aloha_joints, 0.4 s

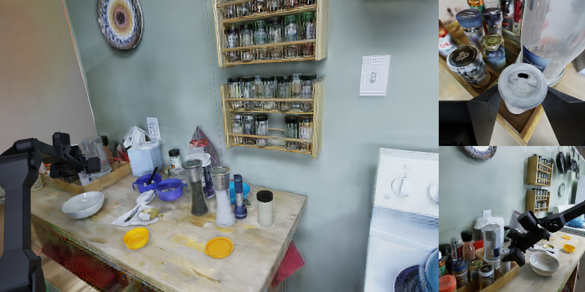R joints 49 132 104 -12 6 5, 423 460 93, 58 51 -64, 66 -75 0, 43. Camera -83 -604 533, 77 53 -35, 53 -84 -10
[0.856, 2.307, 1.820, -0.213, 0.106, 0.084, 0.51]

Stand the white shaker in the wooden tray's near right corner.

[0.856, 2.307, 1.820, -0.213, 0.106, 0.084, 0.96]
